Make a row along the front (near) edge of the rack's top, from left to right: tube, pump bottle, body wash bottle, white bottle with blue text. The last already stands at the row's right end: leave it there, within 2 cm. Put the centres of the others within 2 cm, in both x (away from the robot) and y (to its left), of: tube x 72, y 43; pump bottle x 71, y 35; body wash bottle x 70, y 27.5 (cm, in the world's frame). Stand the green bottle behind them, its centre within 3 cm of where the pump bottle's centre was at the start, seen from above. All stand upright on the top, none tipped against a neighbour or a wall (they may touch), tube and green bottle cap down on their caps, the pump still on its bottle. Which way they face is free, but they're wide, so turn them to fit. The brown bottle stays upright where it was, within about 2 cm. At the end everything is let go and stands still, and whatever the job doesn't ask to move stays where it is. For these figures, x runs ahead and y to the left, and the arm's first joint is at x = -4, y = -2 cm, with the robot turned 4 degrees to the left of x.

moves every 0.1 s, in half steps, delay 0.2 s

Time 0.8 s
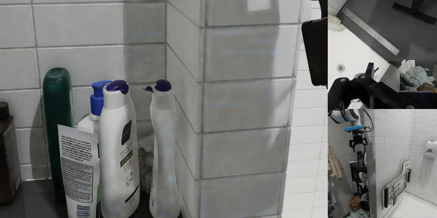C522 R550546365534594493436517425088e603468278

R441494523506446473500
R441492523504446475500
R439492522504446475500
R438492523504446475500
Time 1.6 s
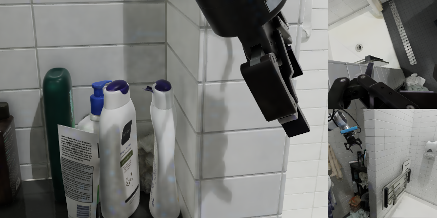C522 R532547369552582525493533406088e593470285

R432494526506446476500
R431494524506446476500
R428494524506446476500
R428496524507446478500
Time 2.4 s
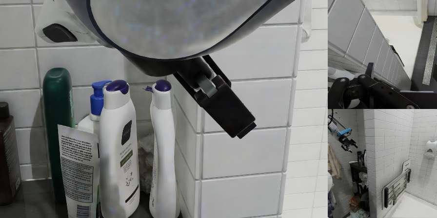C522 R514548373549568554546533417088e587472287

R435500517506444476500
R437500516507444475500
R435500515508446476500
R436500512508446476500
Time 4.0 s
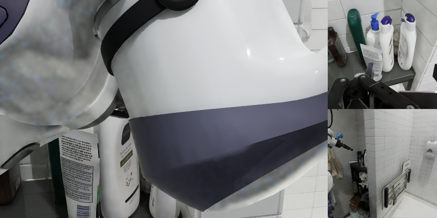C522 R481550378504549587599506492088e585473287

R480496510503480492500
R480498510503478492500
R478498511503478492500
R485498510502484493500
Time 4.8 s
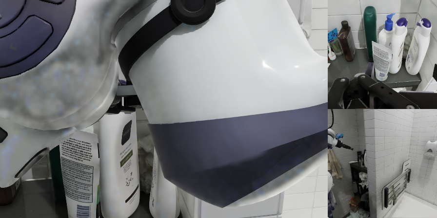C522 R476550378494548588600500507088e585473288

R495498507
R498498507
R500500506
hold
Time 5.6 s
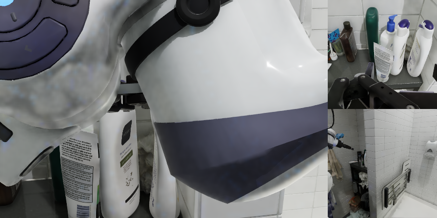C522 R476550379492547588600500509088e585473288

R496526520506488500477
R496550538511480501480
R496568549514476504490
R496562541511482506500
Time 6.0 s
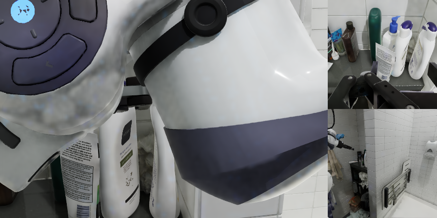C522 R475551381489545589599498513072e585474289

R493564541509480508500
R488556538511480509500
R488548535511482509500
R491546532508484509500
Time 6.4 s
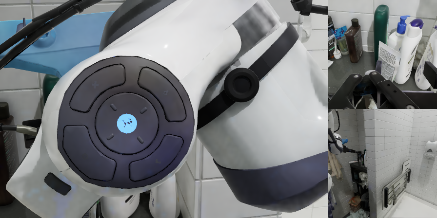C522 R474562389476538589596497527066e583476294

R490538528508486509500
R489530523505488509500
R489522521505490509500
R488512513502494509500
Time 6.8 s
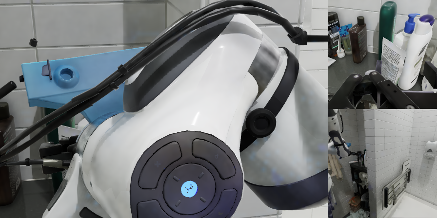C522 R474568393468533589594497535066e581478299

R488508513502494509500
R487506512502494509500
R488508513502494509500
R489510515502496509500
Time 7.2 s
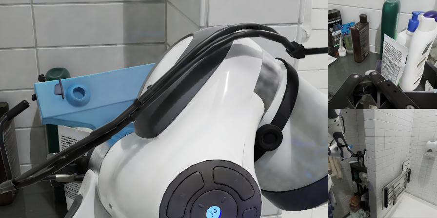C522 R474572395464531588592496539066e580479301

R488510516502496509500
R488506513501496507500
R487500512499498508500
R487494509499500508500
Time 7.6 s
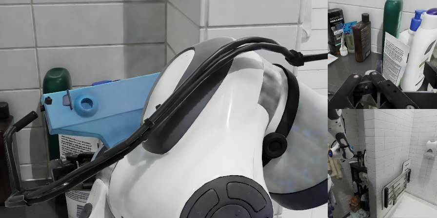C522 R474574396461529587591496542066e580480302

R485490508499500508500
R485490508499500508500
R485490508499500508500
R487492506
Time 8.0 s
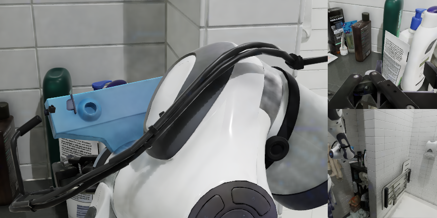C522 R474575396460529587590497543066e579480303

R490496504
R494500502
hold
hold
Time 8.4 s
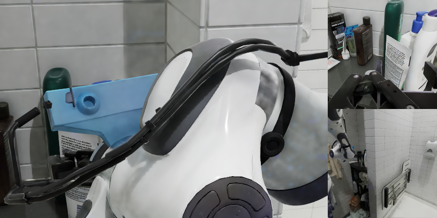C522 R473574398459528587591500542066e579481303

hold
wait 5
R499506511504502502500
R498512525508504503500
R498516537511504503500
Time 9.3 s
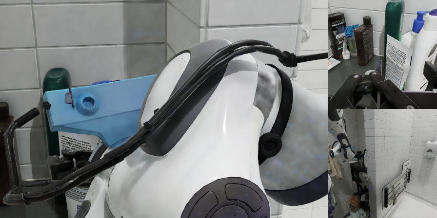C522 R472574398459528587590500543066e578481304

R496520544512506505500
R492520542512504505500
R488516538511504503500
R484512533510502505500
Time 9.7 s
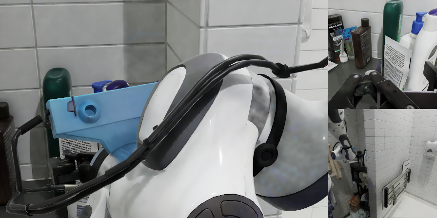C522 R472576402459523588591500542066e577484307

R483506529508502503500
R484502525507502505500
R485500522505500503500
R485500519505500503500
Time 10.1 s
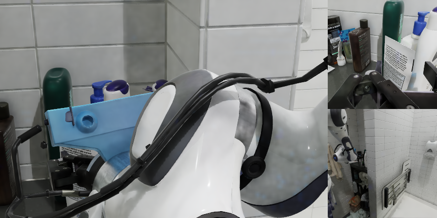C522 R470578405459521589591500542066e575486309

R485500519507500502500
R488502516
R492502512
R495500510
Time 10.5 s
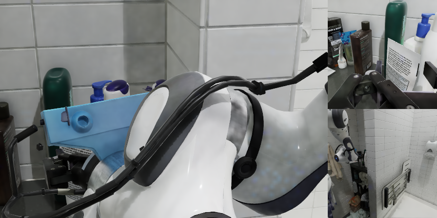C522 R468578407458519589590500543066e574488311

R498498507
R500496506
R500496506
R500498503
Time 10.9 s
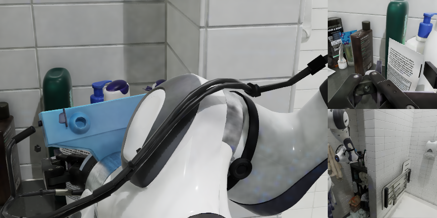C522 R467578408458519589590500543066e573489312

hold
hold
hold
hold
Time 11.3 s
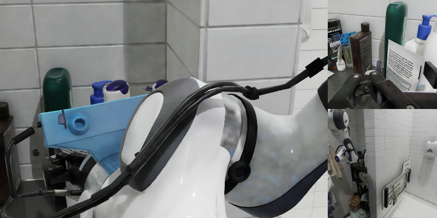C522 R467578408458517589590499543066e572489312

hold
hold
R500500500499500501460
R500500500499500501460
R500500500499500499460
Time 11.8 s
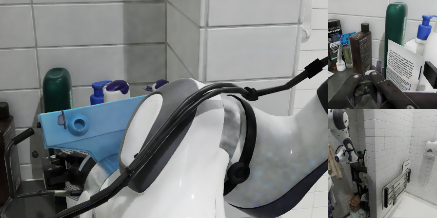C522 R467578409458517589591499542065e572489312

R500500500499500499460
R500500500499500499460
R500500500499500499465
R501500499499500499474
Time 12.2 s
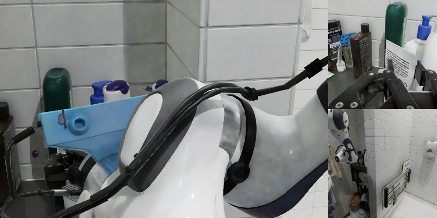C522 R467578409458517589591500542027e572489312

R501500499499500499482
R501500499499500499492
R501498499499500499495
R501498499499500499495
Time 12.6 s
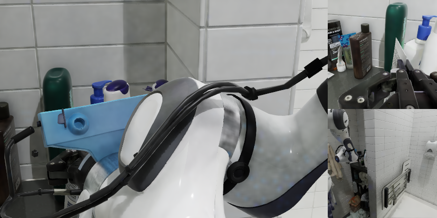C522 R467578409458517589591500542005e572489312

R501498499499500499495
R501492499
R503486500
R504474499
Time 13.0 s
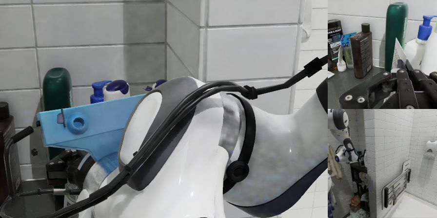C522 R467578409458517589590500543004e572489312

R506464500
R507458502
R508456503
R510466502
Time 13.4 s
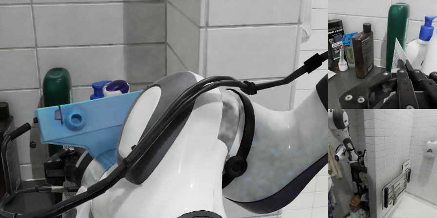C522 R466576408457518589590500543004e573489311

R510474502
R510482502
R511486501
R510486502
